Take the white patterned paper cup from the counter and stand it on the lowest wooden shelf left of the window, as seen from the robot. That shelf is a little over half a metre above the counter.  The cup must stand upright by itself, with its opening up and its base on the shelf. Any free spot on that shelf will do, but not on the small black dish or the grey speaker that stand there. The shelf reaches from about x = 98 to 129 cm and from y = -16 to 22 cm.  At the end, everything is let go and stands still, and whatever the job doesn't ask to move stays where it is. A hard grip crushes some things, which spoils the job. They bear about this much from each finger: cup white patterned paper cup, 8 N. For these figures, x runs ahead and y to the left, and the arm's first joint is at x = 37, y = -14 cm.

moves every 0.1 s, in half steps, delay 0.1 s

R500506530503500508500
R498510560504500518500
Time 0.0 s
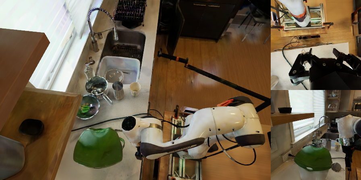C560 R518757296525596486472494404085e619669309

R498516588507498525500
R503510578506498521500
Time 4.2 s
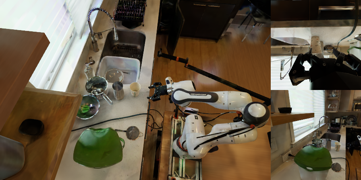C560 R526777404415551513484497401085e662705328

R493490522508498516500
R493490517507498512500
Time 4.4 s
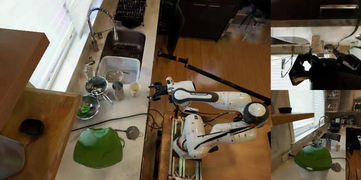C560 R526777405413548513484498401085e663708329

R494488513505498509500
R495490510506498504500
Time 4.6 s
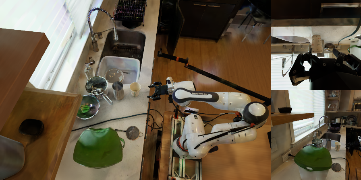C560 R526777405412546513484498401085e664710330

R495494510506498504500
R497494510505498502500e507522508
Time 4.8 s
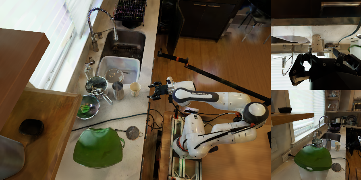C560 R525776406412545513484498401085e665711330

R496496508
R496496506
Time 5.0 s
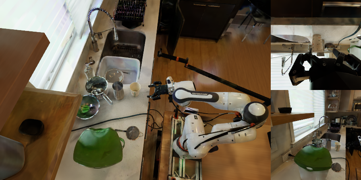C560 R525776406412545513485500401085e665712330

R497496503
R499496503
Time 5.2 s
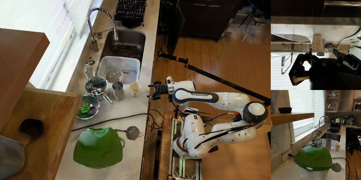C560 R525776407411544513485500401085e665713331

hold
hold
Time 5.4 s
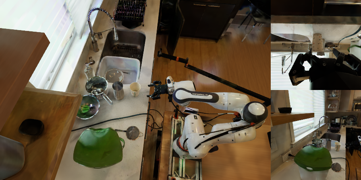C560 R525776407411543513485500401085e666714331

hold
hold
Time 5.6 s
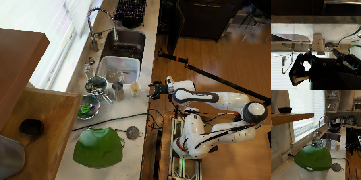C560 R525775407411543514485500401085e666714331

hold
hold
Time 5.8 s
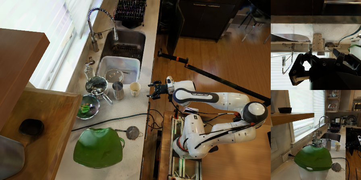C560 R525775407411543514485499401085e666714331

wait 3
R481524507502502499500
R463544515502504499500
R457548518
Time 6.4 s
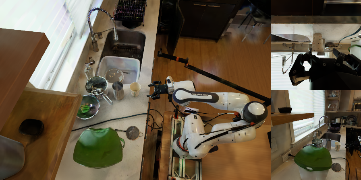C560 R524776407411543514484499401085e665715333

R440550522501504497500
R432546529503506497500
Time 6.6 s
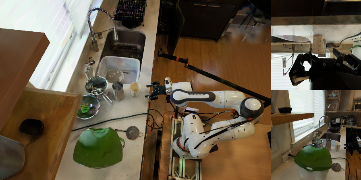C560 R521779408411543515483498402085e664715340

R442540527503506497500
R443532525502506495500
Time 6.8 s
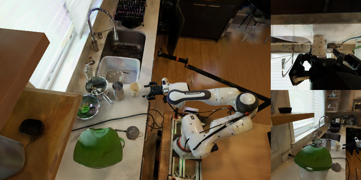C560 R516782409411542516482499402085e660716348

R451524524501508496500
R459518523501508496500
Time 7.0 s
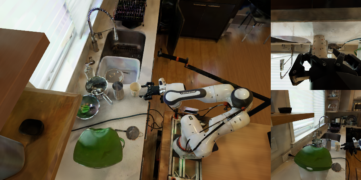C560 R511783411411542517481500402085e656716355

R467516520499508496500
R476516517499506496500
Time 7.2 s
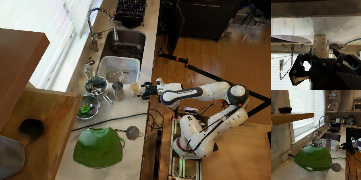C560 R507784412411542518480500402085e653716360

R483514517499506496500
R486514516499506496500
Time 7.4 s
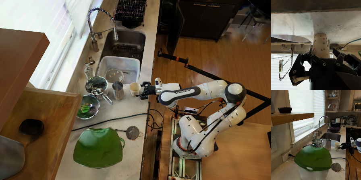C560 R504784412411542519479500402085e651716363

R488514513499506496500
R488514513499506496500
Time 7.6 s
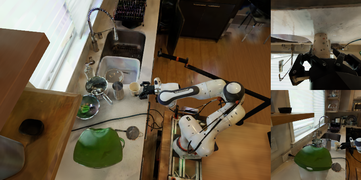C560 R503784413411542519479500402085e649716364

R485514512498504494500
R489512510498504494500
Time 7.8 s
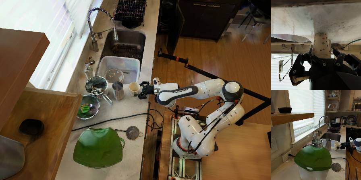C560 R502784413411542520478500402085e648716366

R495512510500504494500
R500512511501504496500
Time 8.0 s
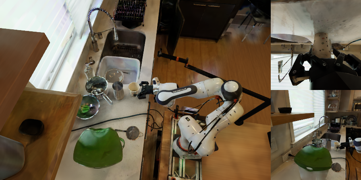C560 R500784414411542519478499402085e647715367

R503512509501504496500
R505512507499504496500
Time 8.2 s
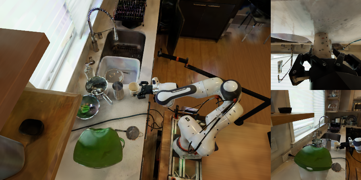C560 R500784414411542520478500402085e646715368

R506512506499504496500
R504510505
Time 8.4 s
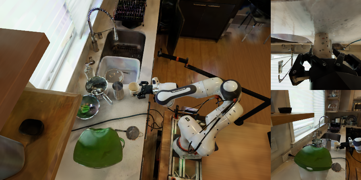C560 R500785414412543520478499403085e646715368

R503508503
R501504502
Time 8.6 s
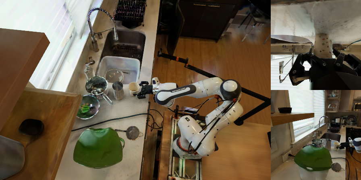C560 R501785415412543521477499403085e645714368

hold
hold
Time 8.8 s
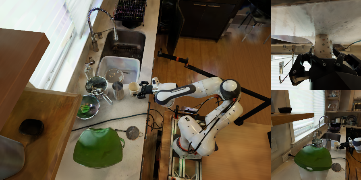C560 R501786415413544521476499403085e645714368

hold
hold
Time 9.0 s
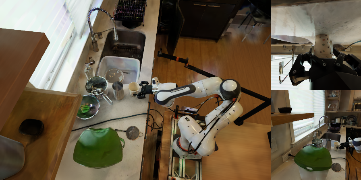C560 R501786415413544521476499403085e645713368

R500498500500500500494
R500496500500500500494
R500490500500500500495
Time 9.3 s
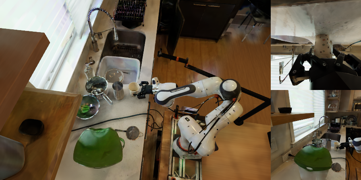C560 R501786415413544521476499403082e645713368

R499486498
R499464498
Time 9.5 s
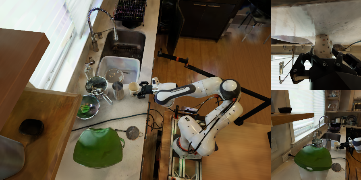C560 R501786415413544521476499403079e645713368

R501444497
R504408499
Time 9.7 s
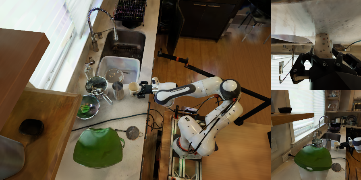C560 R500784415413544521476500403079e644713368

R507384495
R511412490
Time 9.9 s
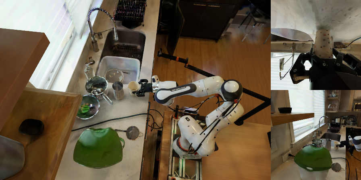C560 R499777416412542522476501403079e645710365

R514452486496500495500
R513490483495500493500
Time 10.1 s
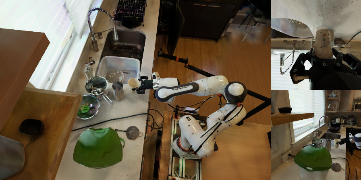C560 R499768417412542523476502403079e646705361

R508504482494498496500
R505504483493498498500
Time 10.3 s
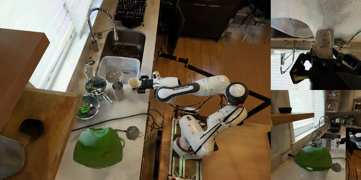C560 R500768417413543523476503403079e645703359

R505500485494498500500
R507498489
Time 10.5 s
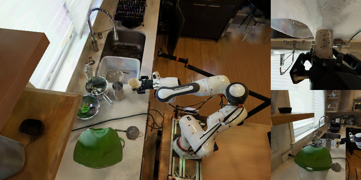C560 R500769416413543522476502403079e645703359

R505496492
R502496495
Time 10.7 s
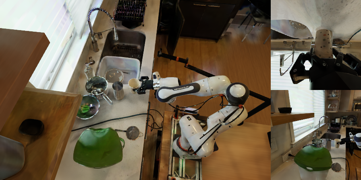C560 R501769415413544521476500403079e646703358

R501496497
R497498499
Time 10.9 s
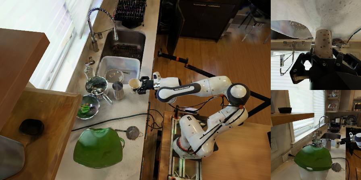C560 R501768415413544521476500403079e646703358

hold
hold
